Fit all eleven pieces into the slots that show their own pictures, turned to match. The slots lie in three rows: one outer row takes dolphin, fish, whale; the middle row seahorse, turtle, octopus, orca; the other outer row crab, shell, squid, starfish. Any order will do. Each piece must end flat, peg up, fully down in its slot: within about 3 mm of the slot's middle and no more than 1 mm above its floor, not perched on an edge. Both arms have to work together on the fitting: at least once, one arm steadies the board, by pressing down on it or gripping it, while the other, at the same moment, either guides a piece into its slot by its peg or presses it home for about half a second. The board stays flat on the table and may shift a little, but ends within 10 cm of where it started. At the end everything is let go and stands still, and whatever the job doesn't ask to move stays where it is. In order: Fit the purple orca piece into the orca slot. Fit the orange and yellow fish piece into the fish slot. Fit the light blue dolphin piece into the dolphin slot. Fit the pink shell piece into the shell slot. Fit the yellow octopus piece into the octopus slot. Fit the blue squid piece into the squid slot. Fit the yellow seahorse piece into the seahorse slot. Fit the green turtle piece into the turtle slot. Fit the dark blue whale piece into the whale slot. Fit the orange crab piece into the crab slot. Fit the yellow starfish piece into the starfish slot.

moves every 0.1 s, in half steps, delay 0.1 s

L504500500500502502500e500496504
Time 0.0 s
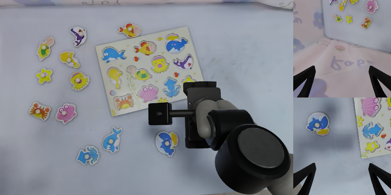C582 R534616253502600500499500600089e588528201 L421569242496583556507556418089e402518128

R496502498 L518500503496508504500e497484514
R494502498 L532500508491516510500e492466530
R496500500 L550500509487524515500e494450546
L560500507485530519500e497440556
L570514500479536521500e505430566
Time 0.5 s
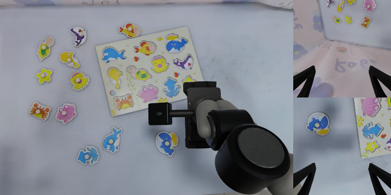C582 R534616253502600500499500600089e588528201 L426568244494585553494552415089e402511134

L576516498477538525500e516422575
L568514498478536529500e528418582
L573524488474538529500e538420582
L567526482474536531500e550426579
L561526477476534531500e558434573
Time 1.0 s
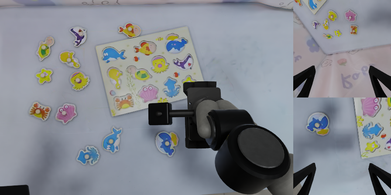C582 R534616253502600500499500600089e588528201 L444574242490592537459530414089e407493152

L553528475477532527500e563442565
L543528474479526525500e561454557
L531524478483520523500e556464547
L523520479487516517500e544474532
L513512487491510512500e529486518
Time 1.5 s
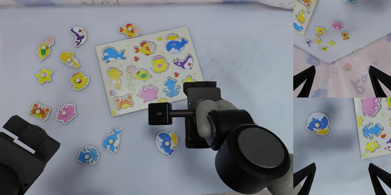C582 R534616253502600500499500600089e588528201 L455580237478594525436505423089e419481167

L504502494498504506500e514494505
hold
hold
hold
hold
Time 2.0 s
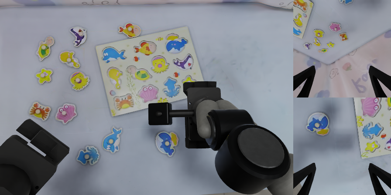C582 R534616253502600500499500600089e588528201 L457581236476594524434502425089e422480169

hold
hold
hold
hold
hold
hold
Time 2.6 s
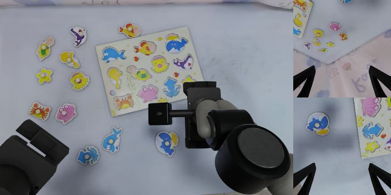C582 R534616253502600500499500600089e588528201 L456581236475594524434501425089e423480169

hold
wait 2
R499504516500502504460 L500500500500500500460
R500508530502506506460 L500500500500500500460
R505520550499512510460 L500500500500500500460
R499530558497512516460 L500500500500500500479
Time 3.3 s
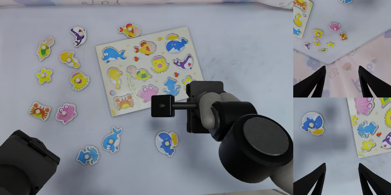C582 R535617257499600501502499600047e588529202 L456581236475594523434501425046e423480169

R500524544499510512462e493516520 L500500500500500500494
R498522542499510512478e493516518
R495522554499512516500
R500520578505514516500
R498522536499508510500
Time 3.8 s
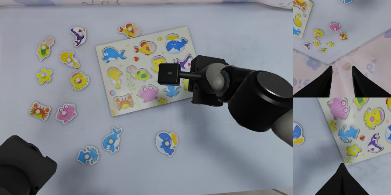C582 R537622273488599503513499599000e587535207 L456581236475594523434501425032e423480169

R494524532497508512500 Le490504503
R493522554501512516500 Le490506503
R502526570503516516500
R496520536499508510500
R492522536499508510500
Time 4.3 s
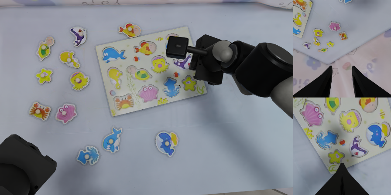C582 R538627286478597506522499597000e585543212 L456581236475594523434501425032e422480169

R493520556503512514500
R498528568503514518500
R494520536499508512500
R492522534499508512500
R493522552501510514500
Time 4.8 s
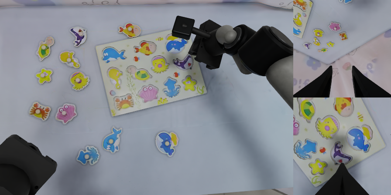C582 R539632298469595511531499595000e581551216 L456581236475594524434501425032e422480169

R501528566503514514500
R494520536502508508500
R488518531501506510500
R494514540503506510500
R502518542504508508500
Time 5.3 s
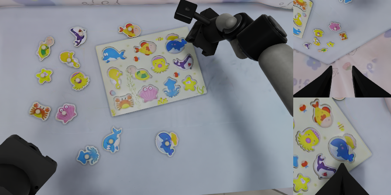C582 R538636310461591517539500592000e575558221 L456581236475594524434501425032e422480169

R496516530502506506500
R493514524502504506500
R493510520502502506500
R497508516500502504500
R497508512500502502500
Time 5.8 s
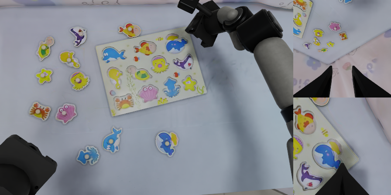C582 R539639318457588521544500590000e569562224 L456581236475594524434501425032e422480169

R495506510500502502500
R497502512502502502500
R499504512502502502500
R499506512
R498506506500502502500
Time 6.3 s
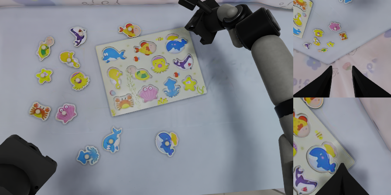C582 R539640321456587523546500589000e567563226 L456581236475594524434501425032e422480169

R496502502
Le492504504
Le492504504
hold
hold
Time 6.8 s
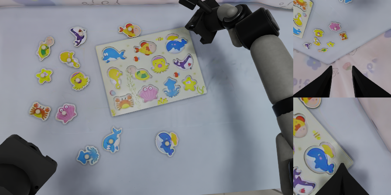C582 R539640321456587523546500589000e566564226 L456581236475594524434501425032e421481169

hold
hold
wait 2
L500500504e498502504
L501498518500504502500e499502514
L502496536502506504500e498502530
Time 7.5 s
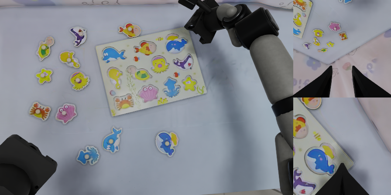C582 R539640321456587523546500589000e566564226 L457581236475594523434501425032e421481171

L503494558506510506500e500504546
L508496573506512506500e501508560
L511498587508514508500e500514574
L517502599508516508500e502522584
L524510607508518508500e501532594
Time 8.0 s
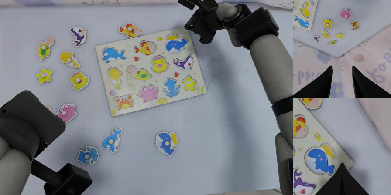C582 R539640321456587523546500589000e566564226 L458579254472590532426502432032e420483184

L530514616510518507500e501544600
L536522618510516505500e501556602
L538532620510512503500e503570602
L540540620510510501500e505584600
L538550614510506501500e505596594
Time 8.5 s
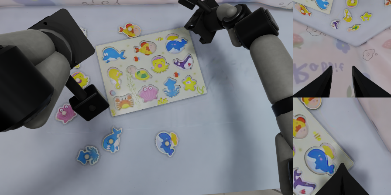C582 R539640321456587523546500589000e566564226 L466581285473584547418505443032e420496207

L532560608508502498500e507606587
L525570599506498496500e512614577
L511582589504492498500e515620563
L500592576502486498500e517622551
L491606560500484498500e520622539
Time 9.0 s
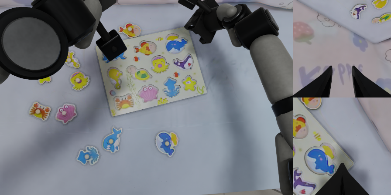C582 R539640321456587523546500589000e566564226 L471593313472579554420512441032e423522226

L482614543496482500500e523620527
L473620525492480502500e523614515
L470622508490480501500e524606507
L470620492488480503500e524594499
L469614482488482505500e524582495
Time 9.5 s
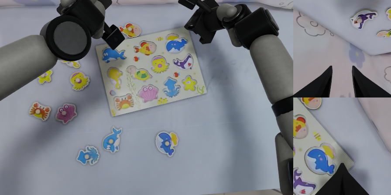C582 R539640321456587523546500589000e566564226 L463619322462579547431509428032e427549231

L475600477488484503500e522568493
L479582475490488503500e519554491
L485560479492490504500e514540493
L493536486494494502500e510524497
L500516494e506508498
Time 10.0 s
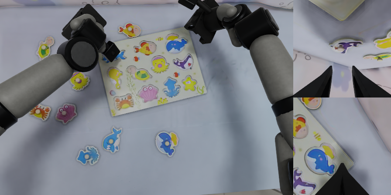C582 R539640321456587523546500589000e566564226 L457639317454581536440501420032e432563229

L502504500
hold
hold
hold
R502508502 L499504510
R504516504 L501508518
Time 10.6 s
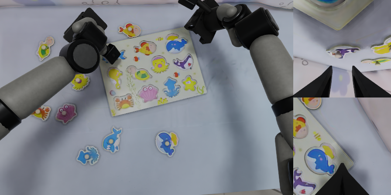C582 R539640321456587523546500589000e565564226 L457641316453582534441500419032e433564229

R504526502 L503516516
R500528500 L508524506
R498524498 L506526502
R498514498 L504522498
R500510500 L504516498
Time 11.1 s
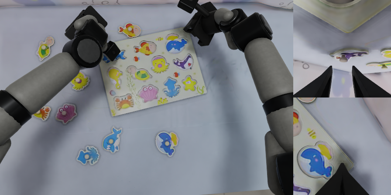C582 R539645322455587523546500589000e562566228 L456645319453581534441500419032e437565230

R502510502 L504514500
R502510500 L504516500
R500508500 L502512498
R502506496 L502506498
R500506494
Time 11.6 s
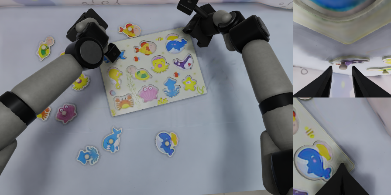C582 R539647322455587523546500589000e561567228 L456647319453581534441500419032e439566230

R503508490
R502508492
R506506494
R506506494
R506506494
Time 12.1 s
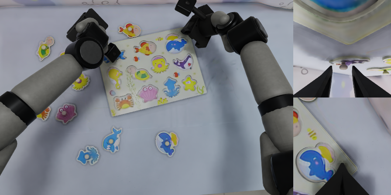C582 R538648321455586523545500589000e562567227 L456647319453581534441500419032e439566230

R506506496
R506506496
R504504496
R504504496
R504504496
R502504498
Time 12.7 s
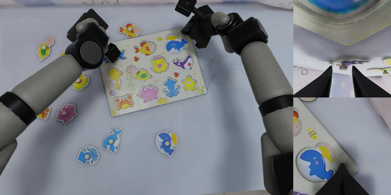C582 R538648321455586523545500589000e562567227 L457647319453581534441500419032e439567230

R502504498
R502504498
R502504498
R502504498
L502502496
L504504492
L500504492
L500500496
L496500498498500500476
L496500498498500500476
L498498500500500500488
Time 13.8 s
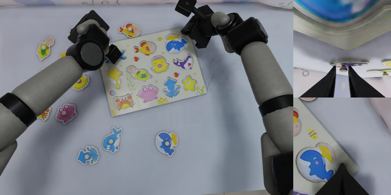C582 R538648321455586523545500589000e562567227 L457648319454582535440500420015e439567230

hold
hold
hold
L500486500
L500470502
L514456501502508502500
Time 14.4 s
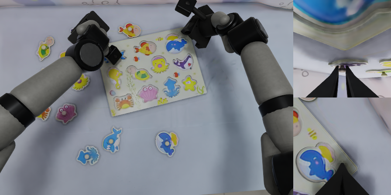C582 R538648321455586523545500589000e562567227 L458647318454582534440500420011e437566230

L528448497502516502500
L551466489500528500500
L559484485502536500500
L565496481502538502500
L569500482500538502500
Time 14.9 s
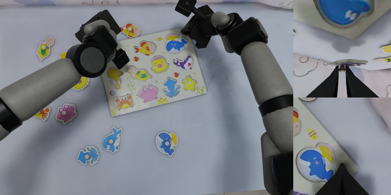C582 R538648321455586523545500589000e562567227 L469639315462582543425500434011e432563230

L571498484502538500500
L575492488504538498500
L552490493502524498500
L549494491502524500500
L565494487502534500500
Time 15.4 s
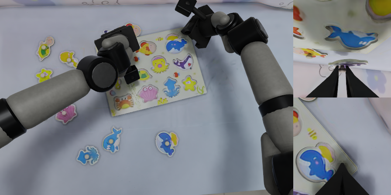C582 R538648321455586523545500589000e562567227 L483640311474582552410499457011e433562229

L581496480502542500500
L581492482502540500500
L577492484502538500500
L579494484502538500500
L579494482502540500500
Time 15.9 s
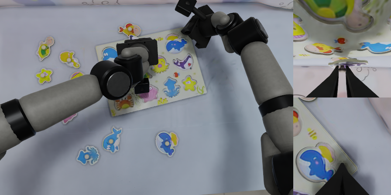C582 R538648321455586523545500589000e562567227 L501640306493582557401499489011e436561231

L573496482502540500500
L571496484502538500500
L573496484502538500500
L577496482502538500500
L577496480502538500500
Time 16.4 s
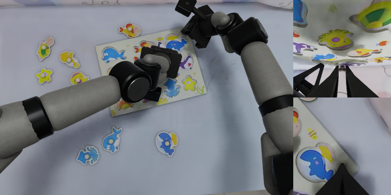C582 R538648321455586523545500589000e562567227 L520640300513581557403500522011e443559232

L573496482500536500500
L563498483500532500500
L549498489502524500500
L534510492502518500500
L524518493500512500500
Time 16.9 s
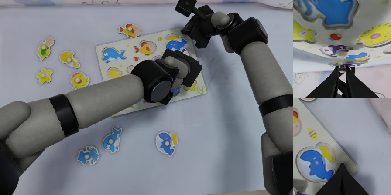C582 R538648321455586523545500589000e562567227 L535639296528581552412500547011e452558233

L518518493500510500500
L517518489498508500500
L514514493498506500500
L510510497
L506512498
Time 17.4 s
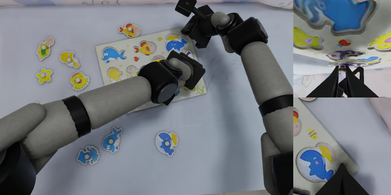C582 R538648321455586523545500589000e562567227 L538643295531581551415499553011e457559233

L504516500
L502518500
L504512498
L504504498
hold
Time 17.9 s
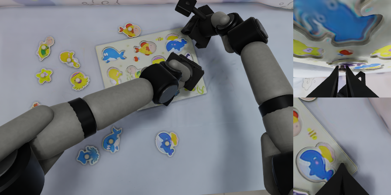C582 R538648321455586523545500589000e562567227 L538646295531581550415499553011e459560232

hold
hold
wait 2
L498504498500498500500
L496508496498496500500
L502506494
